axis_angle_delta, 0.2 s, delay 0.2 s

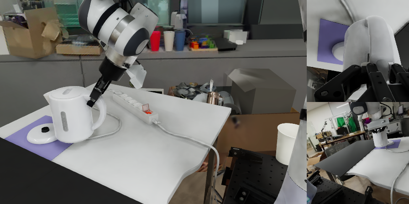R 626 -156 183, 52 20 -83, -35 94 1, 18. Camera 116 439 529, 39 -82 -42, -90 -43 0

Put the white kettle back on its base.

position: 8.2 1.1 0.4; rotation: -0.02 -0.06 -1.00 16.4; gripper: 0.0
